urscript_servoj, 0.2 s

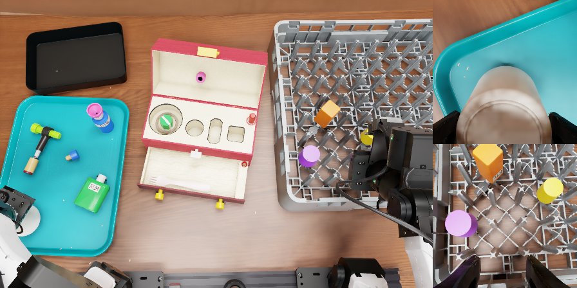R joints -3 53 55 -61 0 0, 236 -265 215, 55 -4 -83, -6 -100 0, 31. L joints 56 76 44 -37 -4 -9, 157 487 91, 15 32 -93, 91 -42 0, 63. Camera 32 36 907, 33 -1 -94, -2 -100 1
servoj([-0.0513, 0.9235, 0.9553, -1.0609, 0.0008, 0.0013]) # right
rq_move(164) # right
servoj([0.9724, 1.3339, 0.7686, -0.6488, -0.0718, -0.1554]) # left
rq_move(74) # left

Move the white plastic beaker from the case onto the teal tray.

rq_move(162) # right
servoj([0.9696, 1.3458, 0.7434, -0.6175, -0.0708, -0.1538]) # left
rq_move(86) # left
